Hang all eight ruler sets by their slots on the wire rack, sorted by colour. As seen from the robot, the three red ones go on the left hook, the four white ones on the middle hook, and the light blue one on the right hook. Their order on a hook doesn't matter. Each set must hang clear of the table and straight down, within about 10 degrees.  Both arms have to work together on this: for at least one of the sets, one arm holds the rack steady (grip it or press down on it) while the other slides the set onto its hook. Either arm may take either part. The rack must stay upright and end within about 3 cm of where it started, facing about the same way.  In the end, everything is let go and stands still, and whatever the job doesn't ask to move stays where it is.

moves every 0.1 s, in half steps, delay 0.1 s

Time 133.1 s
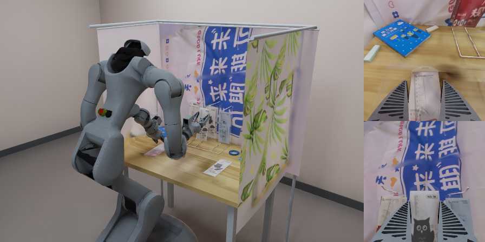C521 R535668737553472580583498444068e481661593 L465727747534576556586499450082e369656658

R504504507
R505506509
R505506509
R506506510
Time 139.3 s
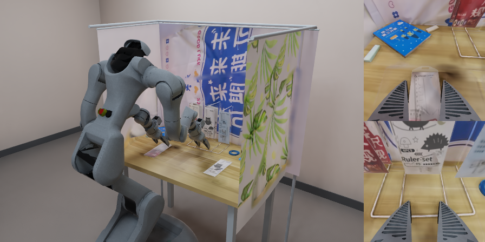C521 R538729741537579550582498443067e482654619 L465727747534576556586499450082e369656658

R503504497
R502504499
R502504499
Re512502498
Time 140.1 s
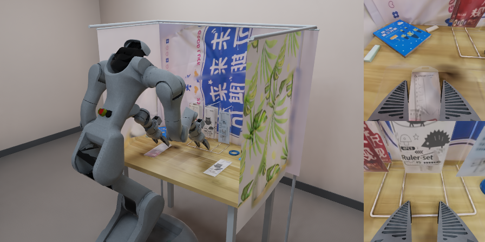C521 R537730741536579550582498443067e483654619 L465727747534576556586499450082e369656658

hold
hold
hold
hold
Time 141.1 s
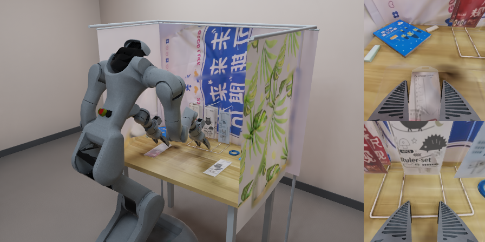C521 R538729740537578550582498443067e483654618 L465727747534576556586499450082e369656658

R478510474
R478508474
R478508474
R477508475
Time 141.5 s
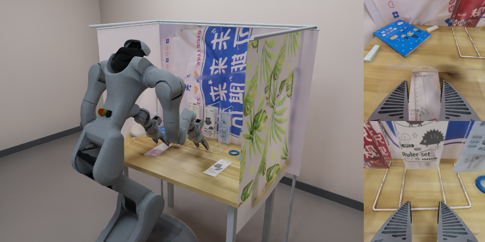C521 R535729736537578550582498442067e481656614 L465727747534576556586499450082e369656658

R477508475
R477508475
R478508474
R478508474
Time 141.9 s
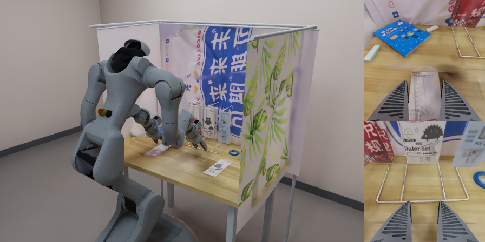C521 R532729733537578550582498442067e478657610 L465727747534576556586499450082e369656658

R479508475
R480508480
R484508484
R487506488
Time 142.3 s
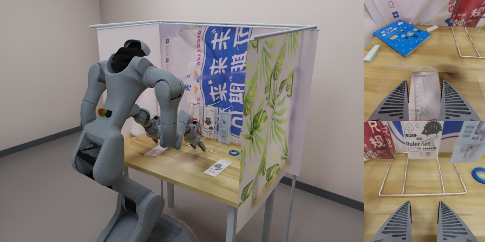C521 R530729729537578550582498442067e476658607 L465727747534576556586499450082e369656658

R492494491
R493480495
R486468486503500497500
R481464474508500494500
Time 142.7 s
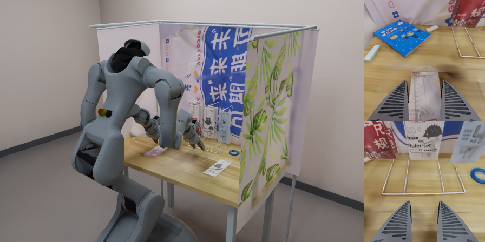C521 R529725728538578550582497443067e475658605 L465727747534576556586499450082e369656658

R476474468508500494500
R483480467508500494500
R487486475505500496500
R490490479502500496500e477498472
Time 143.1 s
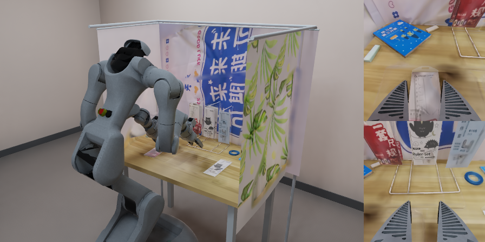C521 R525719724540573555582498443067e471659597 L465727747534576556586499450082e369656658

R495496488e480498485
R489504493
R493506495
R495504497
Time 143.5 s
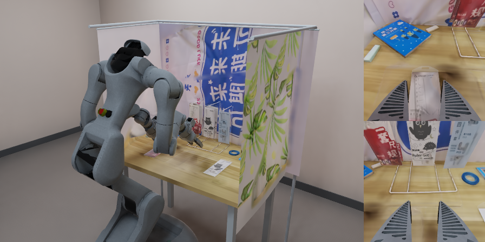C521 R524718722542572555582497442067e469659594 L465727747534576556586499450082e369656658

R496504498
R496504498
R497502497
hold
hold
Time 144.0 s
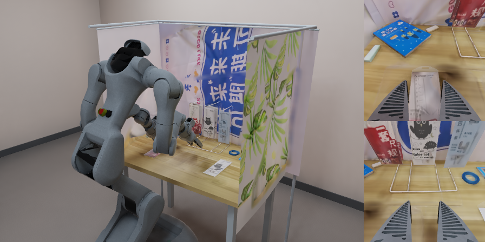C521 R524718722542572555582497443067e469659594 L465727747534576556586499450082e369656658

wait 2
R507504512
R515508521498500501500
R527508535497500503500
R534508544495502504500
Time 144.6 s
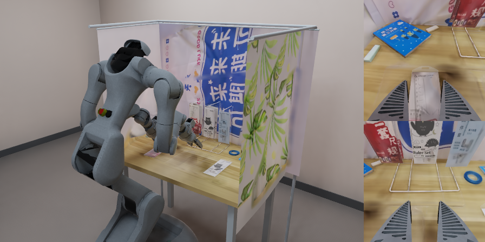C521 R525720724541573554582496443067e470659597 L465727747534576556586499450082e369656658

R534510550497500505500
R534508553497500505500
R537510550495500504500
R534510550495500504500
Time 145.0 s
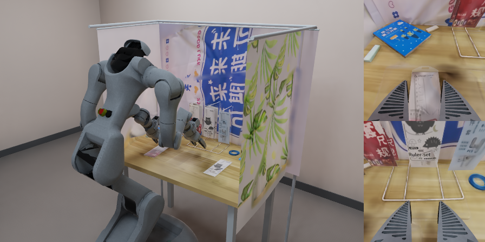C521 R531724732539577551582497443067e475657609 L465727747534576556586499450082e369656658

R530512542
R525512536498500504500
R519508526
R515500518
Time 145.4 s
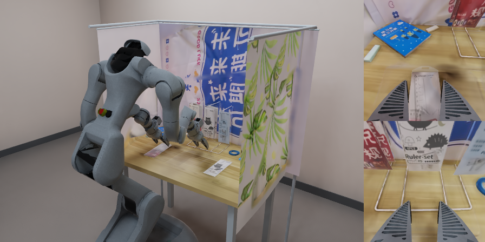C521 R536728738537579549583497444067e480654618 L465727747534576556586499450082e369656658

R507498512
R506496508
R505494506
R505494506
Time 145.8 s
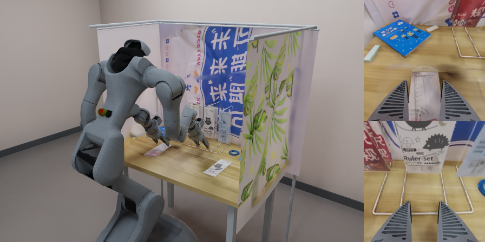C521 R537728740537579549583497444067e481654619 L465727747534576556586499450082e369656658

R504496505
R504496505
R503496503
R503498503
hold
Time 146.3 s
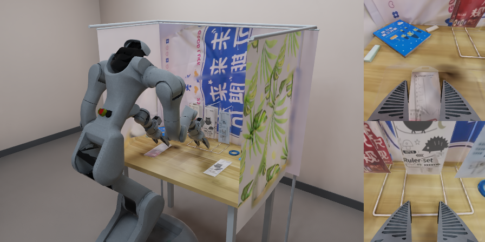C521 R537728740536579549582497443067e482653619 L465727747534576556586499450082e369656658

hold
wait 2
R500504500
R500508500
R500510500
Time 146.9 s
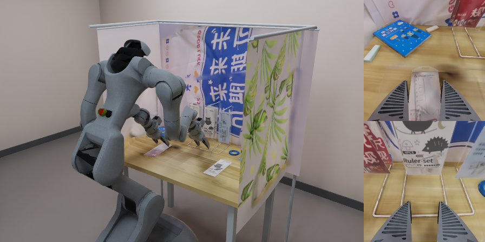C521 R537728741536579549582498443067e482653620 L465727747534576556586499450082e369656658

R502510499
R502506499
R502504499
R500504500
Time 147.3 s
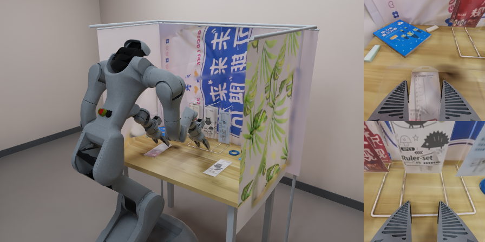C521 R537729740536579549582498443067e482654619 L465727747534576556586499450082e369656658

R500504500
R500504500e513504497
Re515504496
R503504497
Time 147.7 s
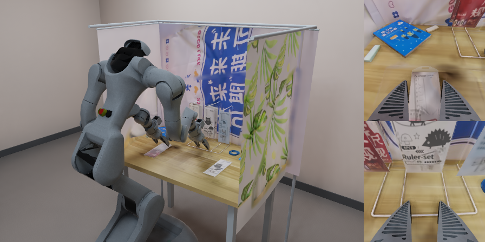C521 R537730741536579550582498443067e483654619 L465727747534576556586499450082e369656658

R500500500
R500500500
hold
hold
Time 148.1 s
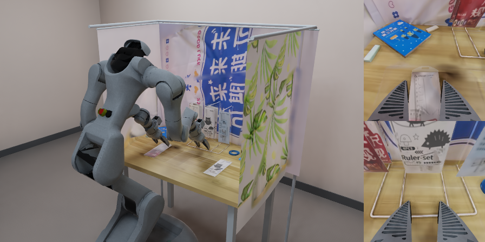C521 R537730741536579550582498443067e484654619 L465727747534576556586499450082e369656658

hold
R497504497
R497506497
R495506494
R495506491
R491506486
R487506482
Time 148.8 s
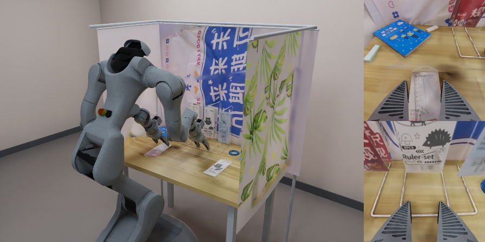C521 R537730741536579550582498443067e483654618 L465727747534576556586499450082e369656658

R486506480
R486506480
R485508479
R484508477
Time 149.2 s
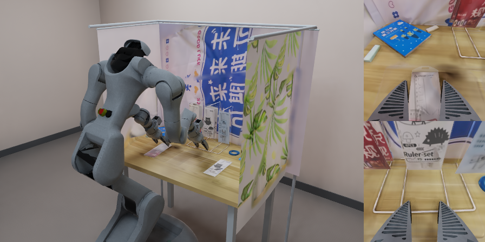C521 R535730738537578550582498443067e482655616 L465727747534576556586499450082e369656658

R484510477
R484510477
R485510476
R484510474
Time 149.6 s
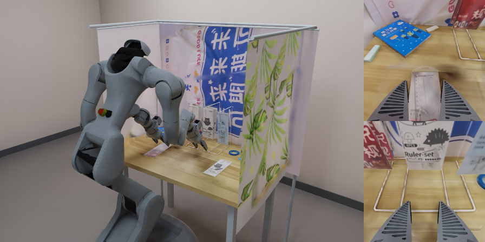C521 R533729736537578550582498443067e480656613 L465727747534576556586499450082e369656658

R482510476
R482512476
R482512476
R482512476
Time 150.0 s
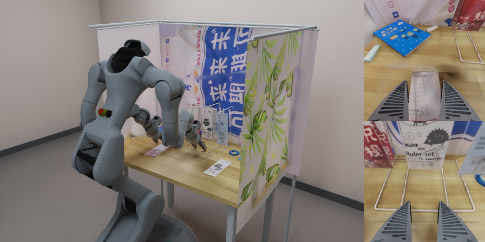C521 R531729733537578550582498443067e478657610 L465727747534576556586499450082e369656658

R482512476
R482512476
R484512477
R485512479
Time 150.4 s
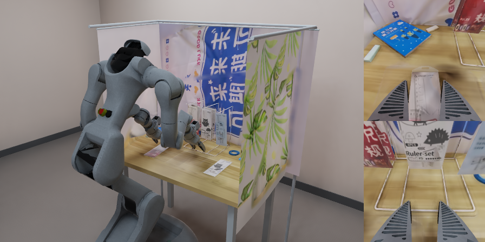C521 R529729730537578551582498442067e477658607 L465727747534576556586499450082e369656658

R490510485
R493506488
R494506490
R495508491
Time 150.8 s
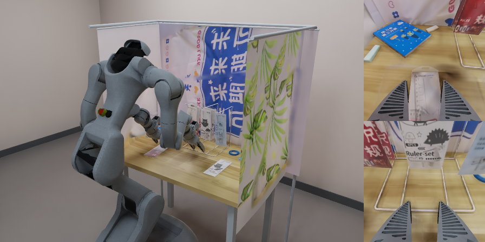C521 R528729729537578550582498443067e476658606 L465727747534576556586499450082e369656658

R495508494
R495508494
R494508492
R494508492
R495508494
R495508494
R495506494 L501506502497502500500
R495506494 L501510502496506501500
R495508494 L501512502497506503500
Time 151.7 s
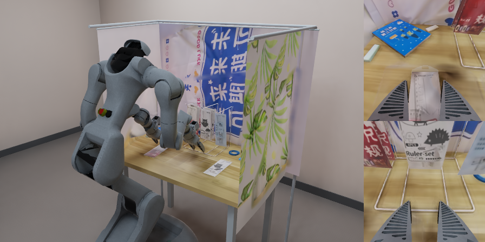C521 R528729729537578550582498443067e476658606 L465727747534577555586498449082e369656659

R495508494 L501510502
R495506494 L503512500
R495506494 L503508500e493496514
R496506495 L503502503e493496514
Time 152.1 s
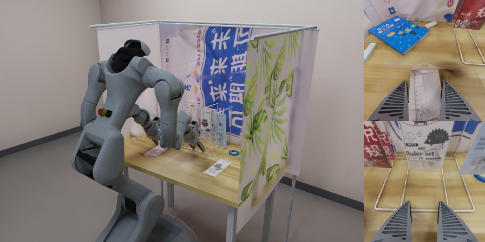C521 R528729729537578550582498443067e476658606 L465730747534578553585498447082e368656661

R496506495 L501500504
R496506495 L503502503
R498506494 L503502503
R496506495 L504502502
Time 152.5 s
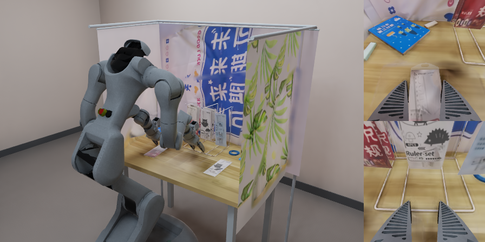C521 R528729729537578550582498443067e476658606 L465730747534578553585499447082e367655662

R496506495 L504502502
R496506495 L503502500
R496506495 L500500500
R496506495
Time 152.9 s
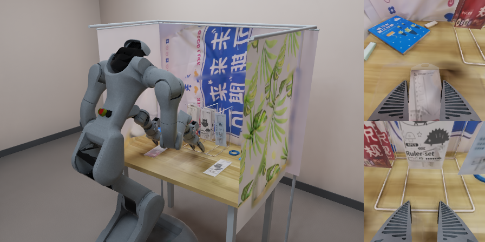C521 R528729729537578550582498443067e476658606 L465730747534577553585499447082e367655662

R498506494
R498506494
R498482491503500497513 L500502500
R499458490506500495513 L499502498
R526444463511500491508 L499502498500500500495
R548442433512500490500 L499502498500500500495
R565468406509500492500 L499502498500500500494
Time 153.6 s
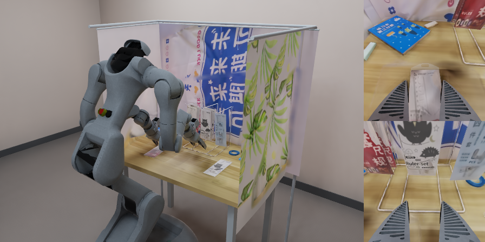C521 R531720724540574554582498443078e476660598 L465730747535577553585498447079e367655662

R568488398506500495500 L500502497500500500494
R572498395503500495500 L499502496500500500494
R570496400506500495500 L499502496498500501494
R571496401505498496500 L499502496498500501494
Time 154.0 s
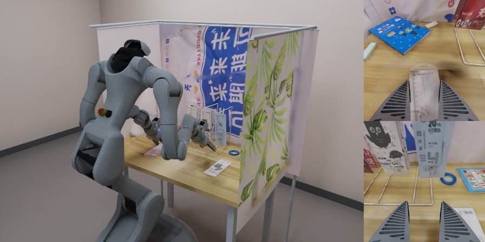C521 R545717705543570558582498442078e481661579 L465730747535577554585498447071e367655662

R570498397505498496500e515480406 L499502496498500501494
R557516418496500501500e513486447 L499492496500502500495e495496507
R543540436487500506500 L499482496500502500495e495498507
R530540467486500509500 L510474497501502502507
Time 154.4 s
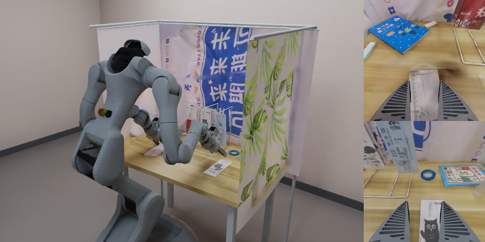C521 R558719687542570558582498443078e485659564 L465729746535577553585498447070e367655662

R522530489490500506500 L526472494
R513520503492500506500 L551480486500504500500
R511514507494500505500 L564488483499506498500
R509508508 L567494486499506498500
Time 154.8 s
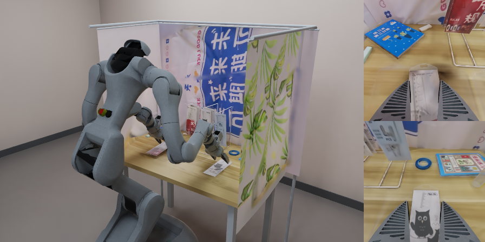C521 R560726684538577552582498443078e489659568 L471726744535578552583499445070e371657663

R508504506498500501500 L565496487502506499500
R504500505 L565496487503506500500
R502496506 L565496487500506500500
R502496506 L566494489500506500500
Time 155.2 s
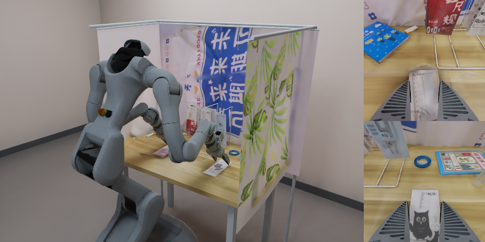C521 R561728684537578550582498443078e491660570 L484726740538578550581499441070e380659666

R501496504e517498496 L566494489502506499500
R501496504e518496493 L565498487502506499500
R508496501 L563500488502504499500
R503498503 L546504495
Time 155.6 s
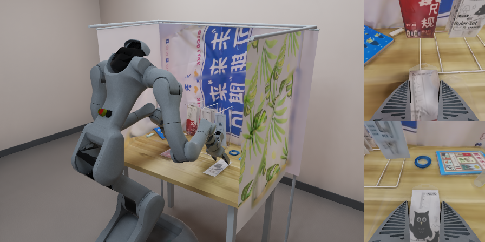C521 R561728684537578550582498443078e492660569 L497726736540578548578499437070e388660668

L527506501502502499500
L511506504
L504504505e508502494
L502500506e508502491
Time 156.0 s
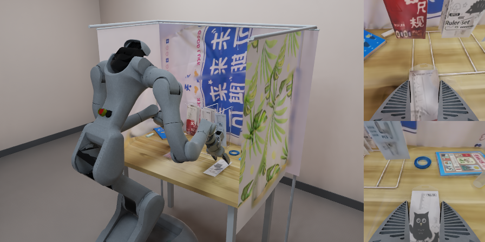C521 R562727685537578551582498443078e493659569 L502728735541577548577499436070e392661670

Re512498495
Re510498497
hold
hold
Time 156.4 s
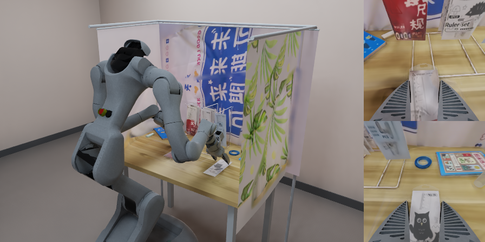C521 R561727685537578551582498443078e494659569 L502728736542577548577498436070e392661669

hold
hold
L500504500500500500514
L500506500500500500510
L500508500500498500505
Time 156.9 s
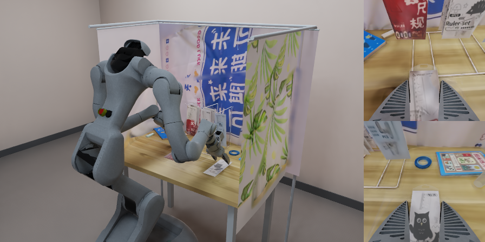C521 R562727685537578551582498443078e494659569 L502728735541577548577499436077e392661669

L501510502
L503506500
L503502500
L503500500500500500495
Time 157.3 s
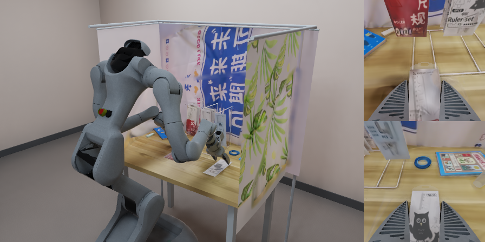C521 R562727685537578551582498443078e494659569 L502730736541578548577499437079e392661669

L502500499500500500495
L500500500500500500494
L499498498500500500494
L497478497505500496494
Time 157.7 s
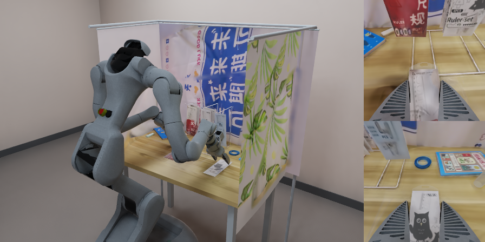C521 R562727685537578551582498443078e494659569 L502730735541578548577498437073e392661668

L496460495509500492495
L495436497520500483495
L489422499527498480507
L486420499532498476500e418484464
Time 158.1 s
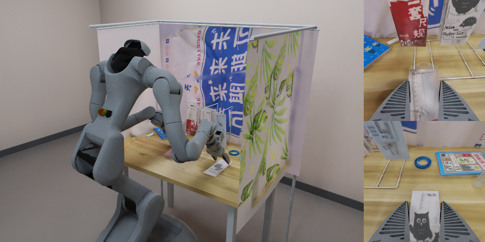C521 R562727685537578551582498443078e494659569 L501721735546569555577499436072e385660665

L487420500535498473500
L486422496535498470500
L485422497535496470500
L485424497534496472500
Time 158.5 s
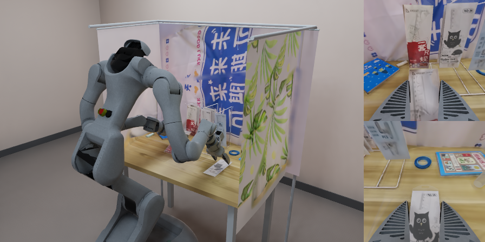C521 R562727685537578551582498443078e494659569 L499703736556543571578500438072e371657660

L486424499534498472500
L486422502537498472500
L486422502537496472500
L492424506535496470500
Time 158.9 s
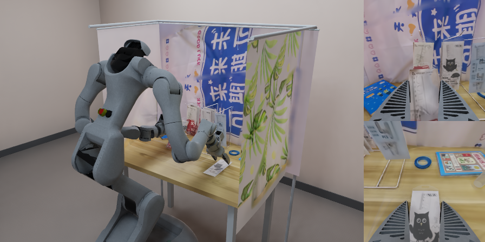C521 R562727685537578551582498443078e494659569 L496688736560512579580501440072e366655659

L497420513537498469500
L508428522532498473500
L515438527528500477500e551518517
L516452526521500482500e547516510
